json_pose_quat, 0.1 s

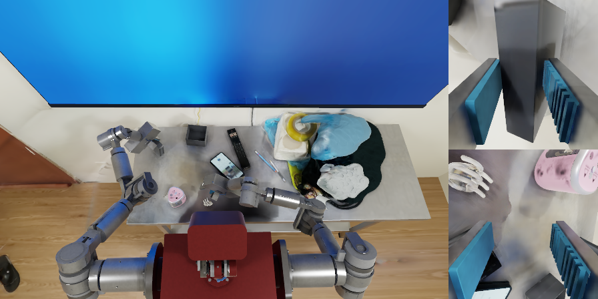R 357 48 107, 17 56 -81, 21 78 58, 44. L 597 301 113, 35 -18 -92, -60 71 -37, 30. Camera -36 -6 1311, 44 -2 -90, -2 -100 1
{"right": {"position": [0.357, 0.048, 0.107], "rotation": [0.051, 0.128, 0.943, 0.302], "gripper": 0.044}, "left": {"position": [0.597, 0.301, 0.113], "rotation": [0.134, -0.349, 0.915, -0.151], "gripper": 0.030}}

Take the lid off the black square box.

{"right": {"rotation": [0.051, 0.127, 0.943, 0.303], "gripper": 0.045}, "left": {"position": [0.591, 0.285, 0.110], "rotation": [0.100, -0.394, 0.894, -0.186], "gripper": 0.025}}
